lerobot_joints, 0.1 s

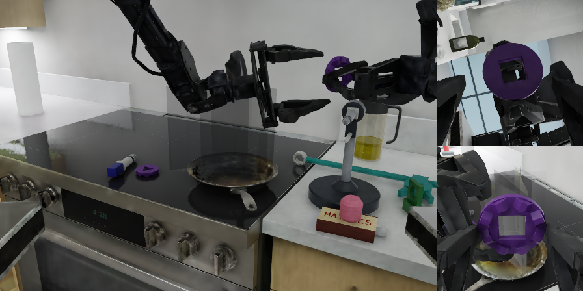R joints -7 12 70 -41 -84 5, 339 -193 296, 84 54 -1, 54 -84 0, 58. L joints -34 47 -1 65 -83 -118, 353 -161 290, -14 -97 20, -13 22 97, 77. Camera -290 7 397, 94 0 -33, 0 -100 0
{"right_j1.pos": -7.3, "right_j2.pos": 12.1, "right_j3.pos": 69.8, "right_j4.pos": -40.6, "right_j5.pos": -84.3, "right_j6.pos": 5.0, "right_grip.pos": 75, "left_j1.pos": -33.6, "left_j2.pos": 47.3, "left_j3.pos": -0.7, "left_j4.pos": 64.7, "left_j5.pos": -83.1, "left_j6.pos": -117.5, "left_grip.pos": 99}

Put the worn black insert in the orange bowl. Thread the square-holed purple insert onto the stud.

{"right_j1.pos": -7.3, "right_j2.pos": 12.1, "right_j3.pos": 69.8, "right_j4.pos": -40.6, "right_j5.pos": -84.3, "right_j6.pos": 5.0, "right_grip.pos": 58, "left_j1.pos": -29.3, "left_j2.pos": 41.3, "left_j3.pos": 8.7, "left_j4.pos": 67.6, "left_j5.pos": -79.7, "left_j6.pos": -105.6, "left_grip.pos": 90}
